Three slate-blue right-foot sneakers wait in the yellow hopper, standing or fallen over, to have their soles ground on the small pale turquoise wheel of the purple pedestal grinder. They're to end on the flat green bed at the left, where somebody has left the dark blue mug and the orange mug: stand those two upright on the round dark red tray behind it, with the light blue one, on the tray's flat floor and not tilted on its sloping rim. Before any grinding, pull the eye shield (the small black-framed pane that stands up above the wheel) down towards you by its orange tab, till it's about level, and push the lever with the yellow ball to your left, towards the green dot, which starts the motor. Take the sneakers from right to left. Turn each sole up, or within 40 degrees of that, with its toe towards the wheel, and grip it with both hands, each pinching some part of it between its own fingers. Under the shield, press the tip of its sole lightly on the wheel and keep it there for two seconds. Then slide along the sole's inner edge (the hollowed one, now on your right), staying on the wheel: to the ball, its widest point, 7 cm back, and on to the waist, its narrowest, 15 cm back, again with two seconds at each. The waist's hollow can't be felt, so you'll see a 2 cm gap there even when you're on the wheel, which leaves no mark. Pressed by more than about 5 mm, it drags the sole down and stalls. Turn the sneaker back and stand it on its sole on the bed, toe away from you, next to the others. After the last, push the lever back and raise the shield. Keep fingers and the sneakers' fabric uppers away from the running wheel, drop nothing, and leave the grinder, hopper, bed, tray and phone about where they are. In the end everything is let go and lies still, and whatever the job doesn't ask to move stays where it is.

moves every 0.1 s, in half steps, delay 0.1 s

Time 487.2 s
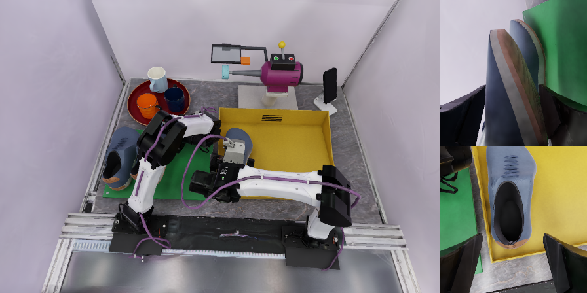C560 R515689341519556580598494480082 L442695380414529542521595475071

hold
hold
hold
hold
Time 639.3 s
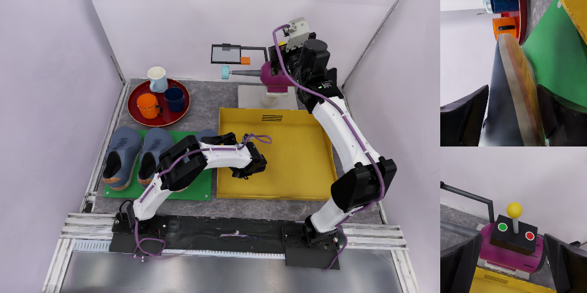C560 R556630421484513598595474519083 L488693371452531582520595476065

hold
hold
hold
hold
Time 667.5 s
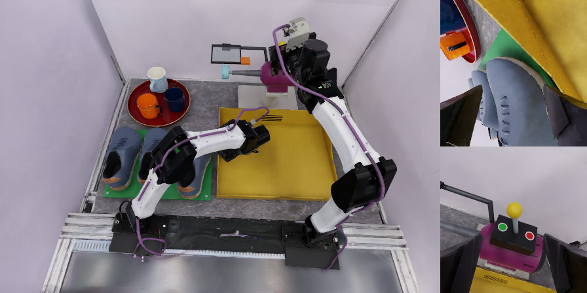C560 R556630421484513598595474519083 L496702378465571561546570445083

hold
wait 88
R497506523500500500466 L503470501
R492510545502500499466 L505440501
R490510550502500499476 L506434503
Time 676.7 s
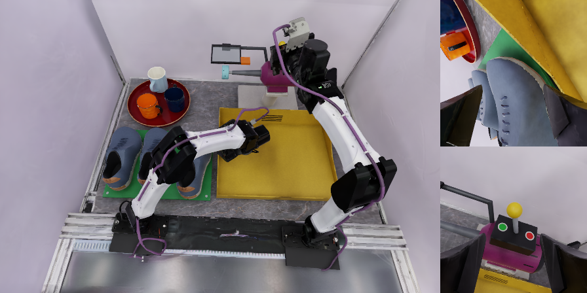C560 R556631421484513598595474519062 L496701378465571561546570445083

R489508560 L508416502
R492500561 L501412497
R495484550507500500500 L497422495
R495484554505500501500 L488420495497500506500
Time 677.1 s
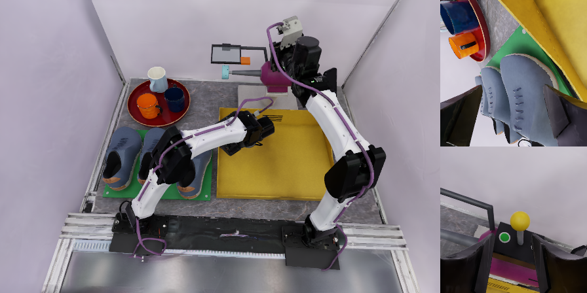C560 R554634429484515598595474519049 L499689379468571563548569447083

R495490559 L475426494494500510500
R497492550 L447438492494500510500
R502504531 L424450494496500509500
R505510513 L411464490494500510500
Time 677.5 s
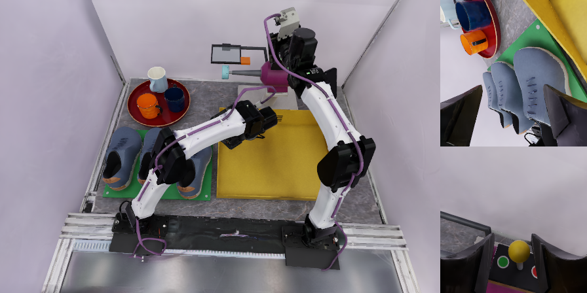C560 R553632437484512598595474518049 L497679379468571563548570447083

R506502506 L401466498497500506500
R506498506 L405470505
R506498506 L410480505
R506498506 L434488506
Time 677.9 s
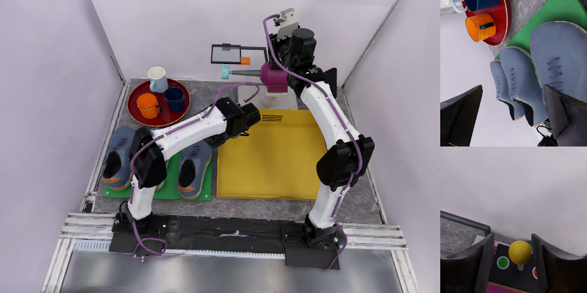C560 R553633437485513598595474518049 L481674376464571561547570446083

R503500505 L450490509
R498504504 L459496510
R497506502 L458498508
R497504502 L462498506
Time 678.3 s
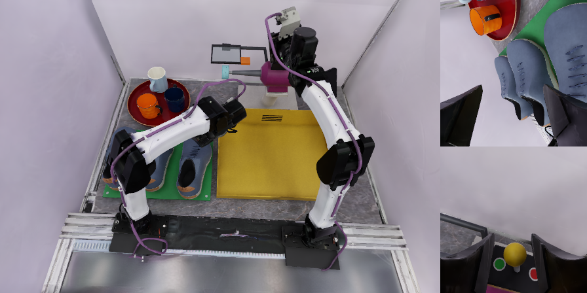C560 R554633438485513598595475518049 L472671376465570562546571446083

L469496507
R499496498 L476498507
R499496498 L480502505
L480504505
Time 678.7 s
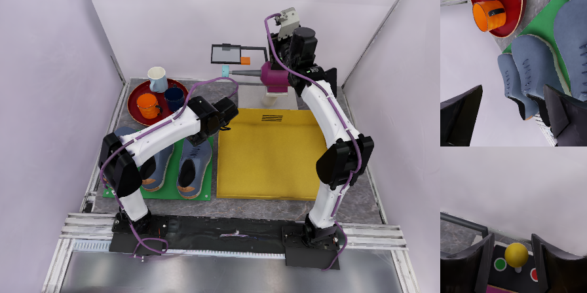C560 R554634438484513598595475519049 L467670376465570563546571447083

L481504504
L481502504
L487504505
L491506505
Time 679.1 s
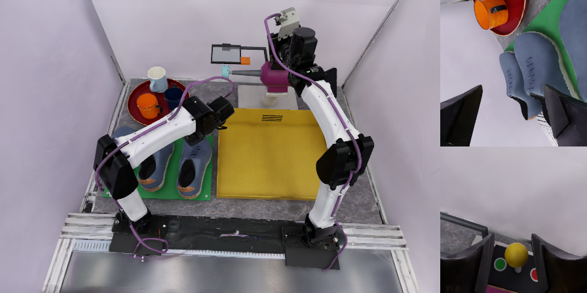C560 R554634438484513598595474519049 L464669376465569563546571447083

L497508506
L500508504
L500508504
L499508503
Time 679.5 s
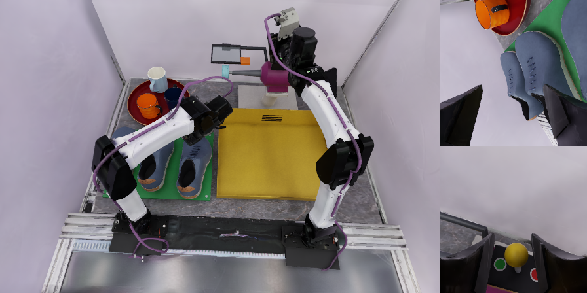C560 R554634438484513598595474519049 L464669377465569563546571447083

L499508503
L501508502
L503508501
L504506500
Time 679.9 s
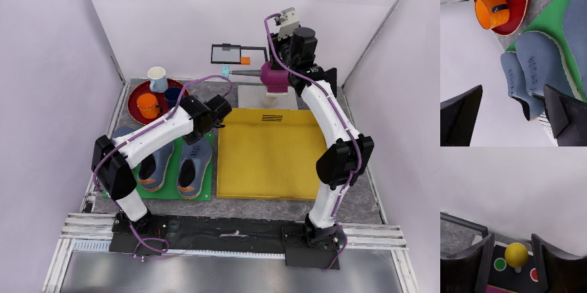C560 R554634438484513598595474519049 L463669377465570562545571446083

L502506499
L502504499
hold
hold
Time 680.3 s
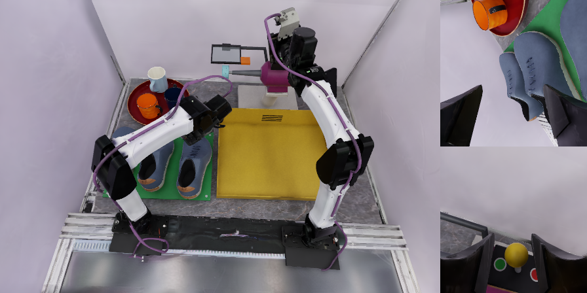C560 R554634438484513598595474519049 L463670377466571562546570445083

hold
hold
R500498500503502501460
R500498500502502499460
